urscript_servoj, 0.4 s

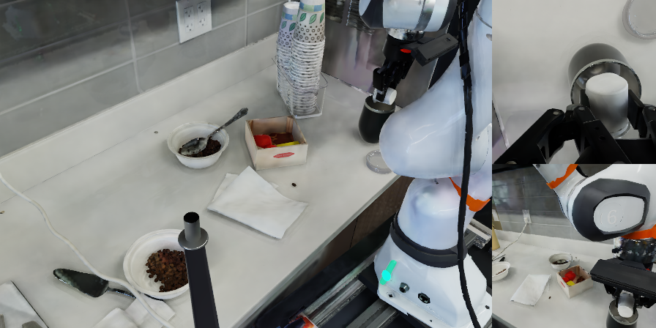R joints -33 -4 -11 -147 2 145 -49, 329 -315 142, 5 0 -100, -2 100 0, 36. Camera -197 602 745, 58 -50 -65, -64 -77 2
servoj([-0.5808, -0.0669, -0.1962, -2.5605, 0.0397, 2.5297, -0.8466])
rq_move(147)

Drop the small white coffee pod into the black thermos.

servoj([-0.5808, -0.0669, -0.1950, -2.5605, 0.0397, 2.5297, -0.8466])
rq_move(24)
